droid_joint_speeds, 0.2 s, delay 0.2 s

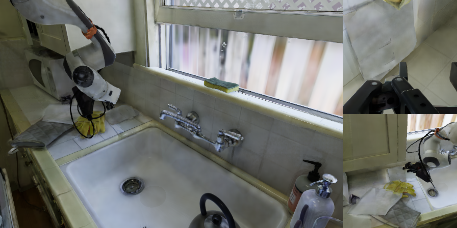R joints 36 24 -4 -123 138 155 -87, 541 359 138, 48 63 -61, 2 69 73, 50. Camera 169 -542 554, 58 67 -47, 76 -65 1

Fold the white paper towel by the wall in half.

[0.00, 0.00, 0.00, 0.00, -0.01, 0.00, 0.00, 0.43]
